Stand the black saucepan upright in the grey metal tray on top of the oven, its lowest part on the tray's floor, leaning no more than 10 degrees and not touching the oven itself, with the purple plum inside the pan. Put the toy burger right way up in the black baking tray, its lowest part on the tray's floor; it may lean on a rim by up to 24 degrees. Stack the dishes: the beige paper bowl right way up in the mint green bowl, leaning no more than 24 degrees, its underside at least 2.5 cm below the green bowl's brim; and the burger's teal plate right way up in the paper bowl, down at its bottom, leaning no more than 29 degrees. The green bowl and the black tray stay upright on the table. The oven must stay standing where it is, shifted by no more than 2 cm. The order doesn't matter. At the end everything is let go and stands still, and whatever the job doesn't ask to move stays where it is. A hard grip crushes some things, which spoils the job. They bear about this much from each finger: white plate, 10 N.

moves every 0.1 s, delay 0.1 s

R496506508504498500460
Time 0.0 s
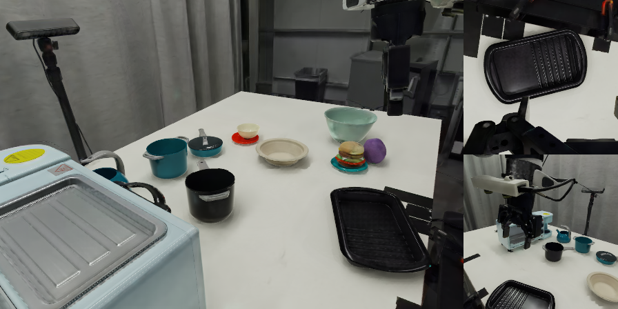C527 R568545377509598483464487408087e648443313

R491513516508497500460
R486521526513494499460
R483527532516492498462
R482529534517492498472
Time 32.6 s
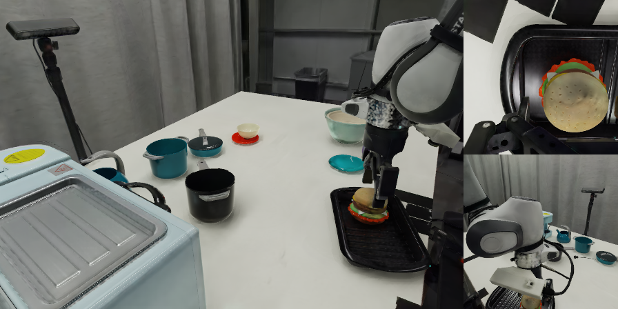C527 R573595391501600501485501401087e619443331

R500454512501501501500
R500468525502502501500
R502482536503503500500
R503494542503503499500
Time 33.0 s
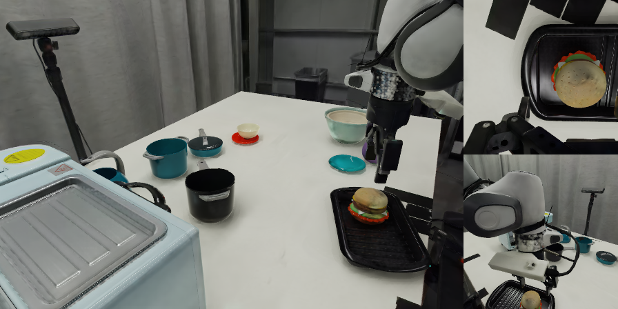C527 R574584394501600505484505401087e624441320

R504505546503504498460
R501513549503505499460
R499519549502505499460
R498524551502505499466
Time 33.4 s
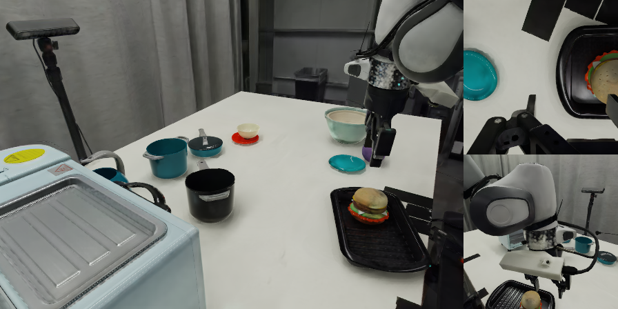C527 R576580407504599513480513403069e623441324

R497526552503505500475
R496527551503504500485
R497528551503504500495
R498527549503504500500
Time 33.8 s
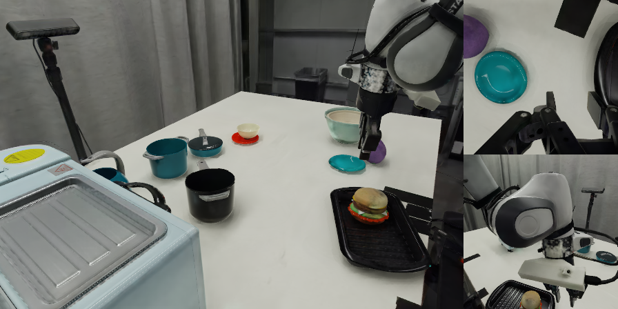C527 R577584420505598518476519405039e620443336

R498525546502504500500
R498523539502504500500
R497521534501503499500
R497520528501502499500
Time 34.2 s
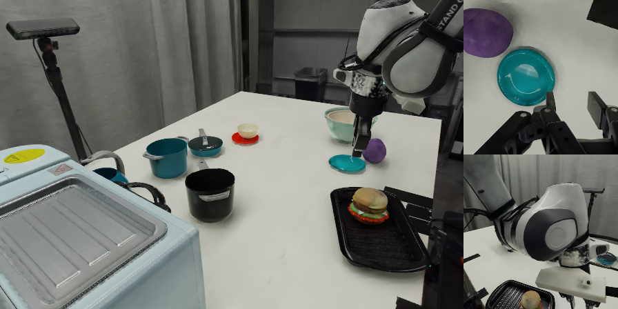C527 R578588431507597522472523407039e619446346

R496518524
R496517520500501500500
R497516517500501500500
R497516516
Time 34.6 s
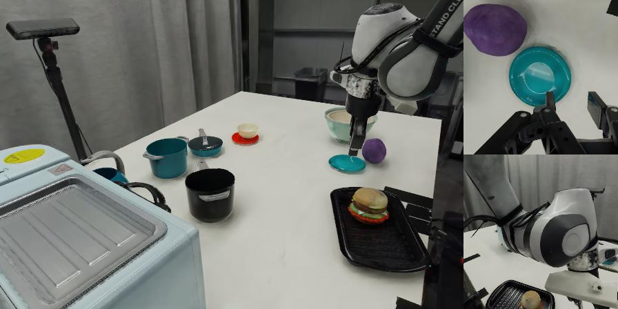C527 R578590437507597524471525408039e618448351

R498515515500501499500
R498515515
R497515513500501499500
R497514510
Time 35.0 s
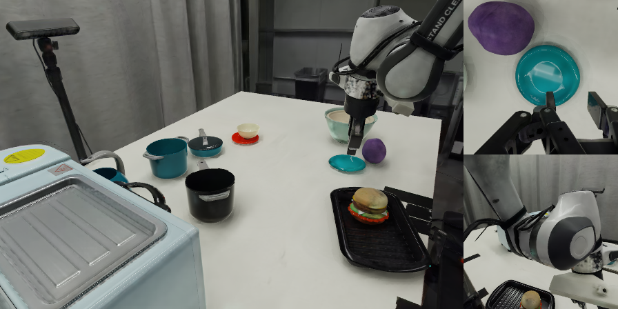C527 R578591440508597525470526408039e617449353

R497513508
R498513506
R498512506
R498512505
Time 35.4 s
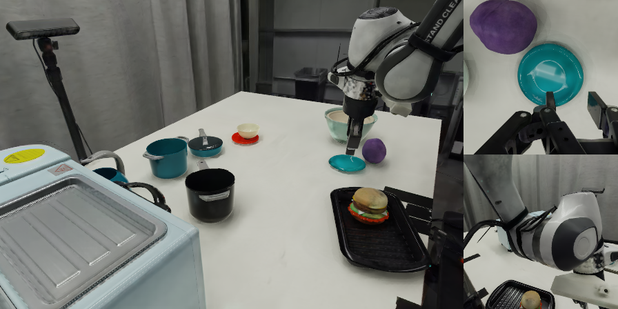C527 R578591441508596525470527408039e617450354

R498511505
R498508504
R499505503
hold
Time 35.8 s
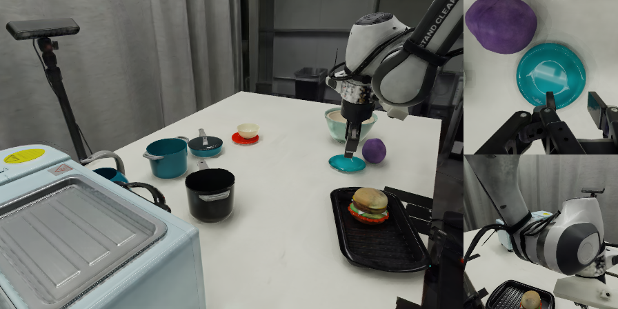C527 R578594442509597524470526408039e615451357

hold
R501497499
R501497498
R501497498
R501497498
R501497498
R501497498
R501497498
R501497498
R501498497
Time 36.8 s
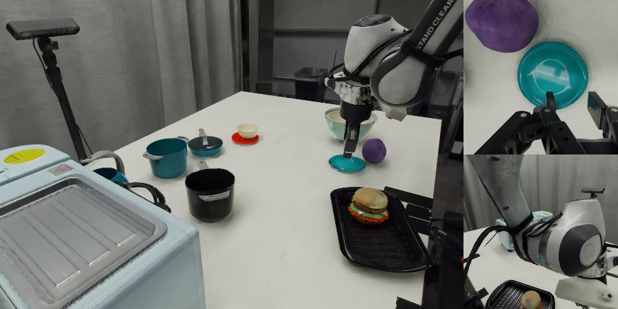C527 R578595443509597524470526408039e615452358

R501499497
R501500497
R501500497
hold
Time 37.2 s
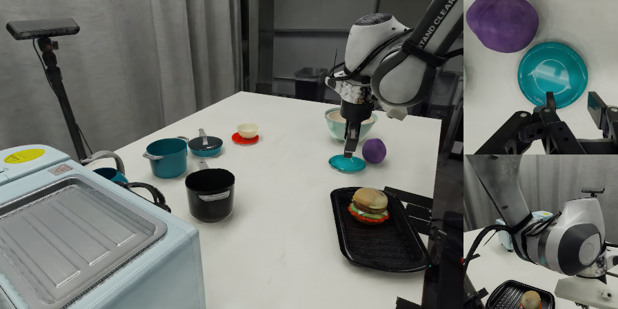C527 R578594442509597525470526408039e615451357

hold
hold
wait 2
R500509500
R500518500
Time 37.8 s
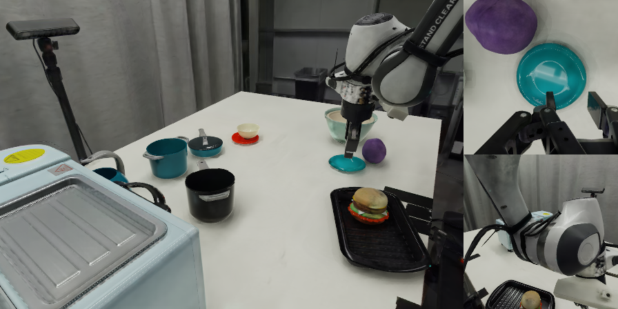C527 R578594442509597524470526408039e615451357

R500518500
R499524501
R499526502
R499524503
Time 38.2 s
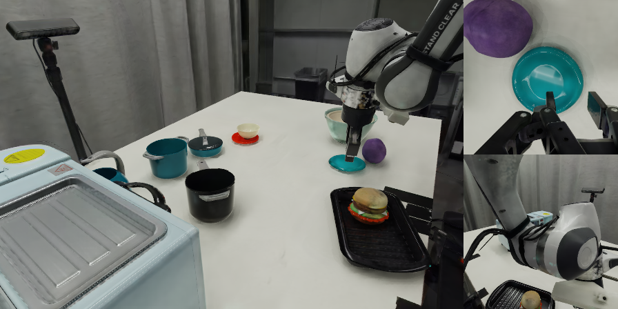C527 R578597441509596525470526408039e615452358

R499523503
R498521504
R498518505
R498516505
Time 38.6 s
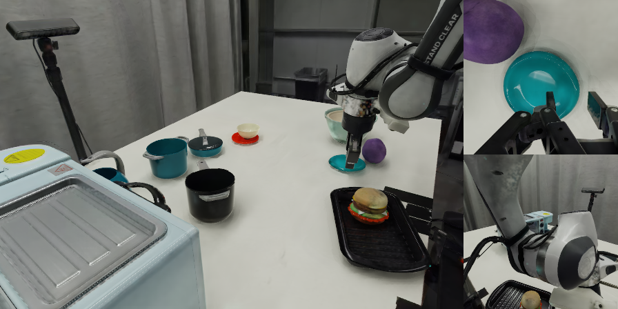C527 R579602439509597524470526408039e613454361

R498515506
R498513507
R498513507
R498512508
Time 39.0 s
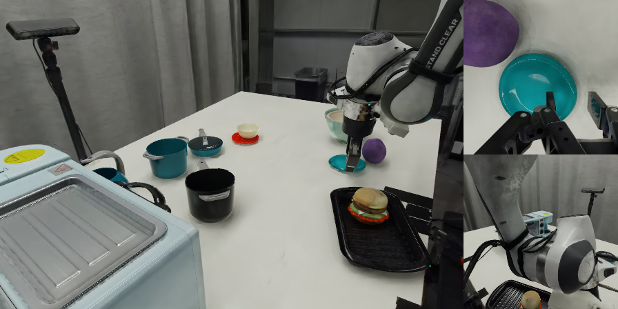C527 R579603439509597524470526408039e613455362

R497512508
R497512508
R497512509
R497512509
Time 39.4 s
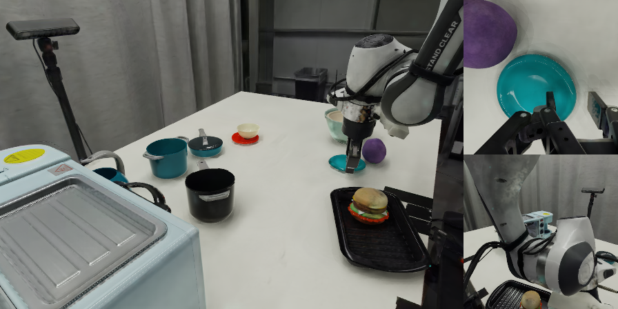C527 R579604439509597524470526408039e612455362

R498512509
R498511508
R498510508
R497509508
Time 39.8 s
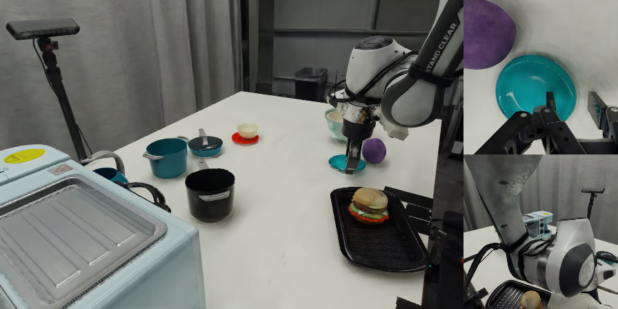C527 R579605439509597524470526408039e612456363

R497509508
R497509508
R498508507
R499507506
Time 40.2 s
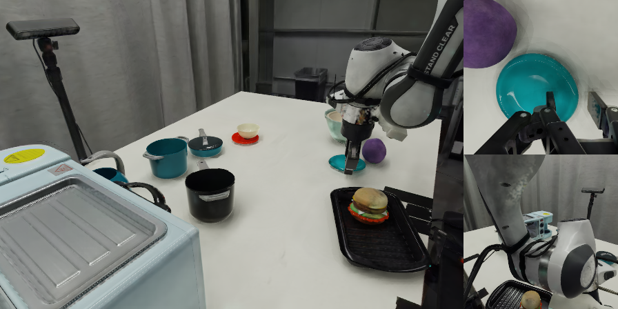C527 R579606440509597524470526408039e611456364

R499504504
hold
hold
R500501498
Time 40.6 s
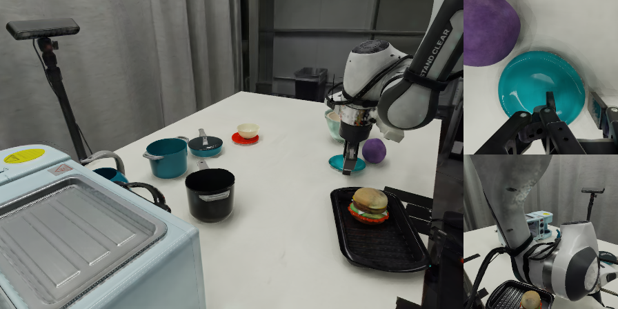C527 R578607441509597525470526408040e611458365

R500501498
R500501498
R500501498500500500460
R500501498500500500460
R501501498500500500463
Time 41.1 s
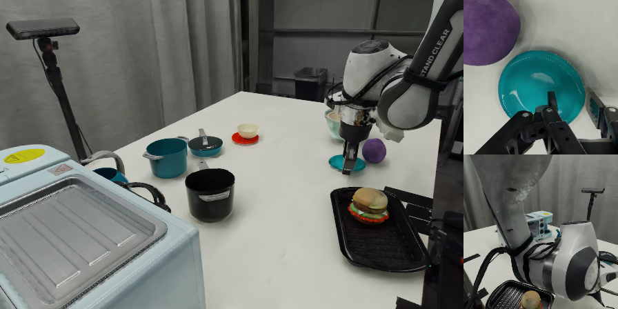C527 R578607441509597525470526408031e610458365

R502500499500500500473
R502499499500500500483
R502499499500500500484
R502499499500500500484
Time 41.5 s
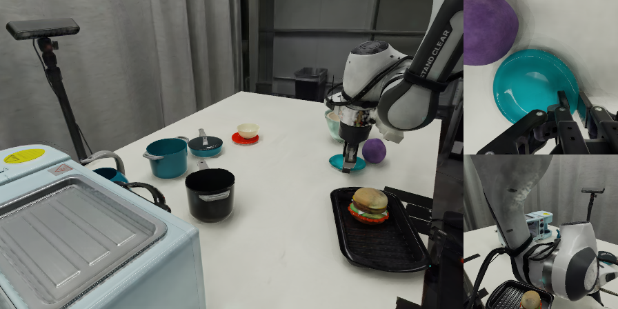C527 R578608441509596525470526408016e610458365

R501499499500500500484
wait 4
R496497497
R491494496
R489487496
R488480496
R490459496
R495439497
R501430500
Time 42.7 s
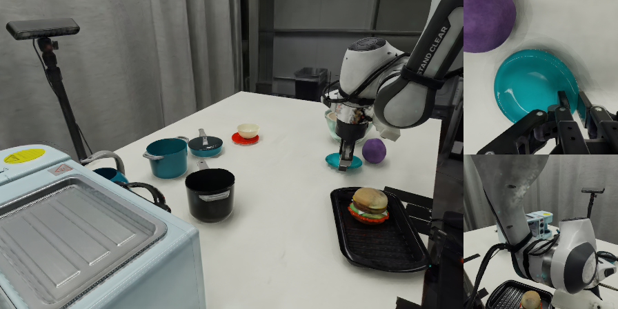C527 R574604441507597525469526408015e611456363

R506428500
R512437506
R515446511
R517458521
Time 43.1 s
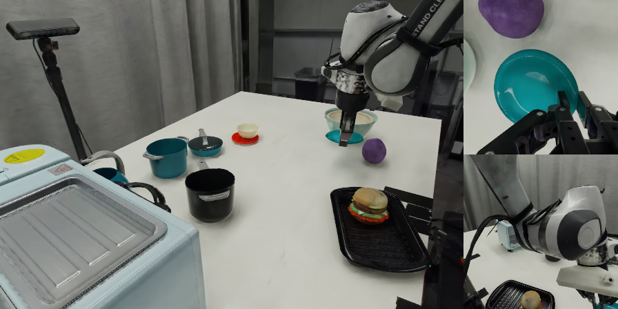C527 R575586444508596526469527409015e615450354

R518467530
R516473536
R515480541
R514486544
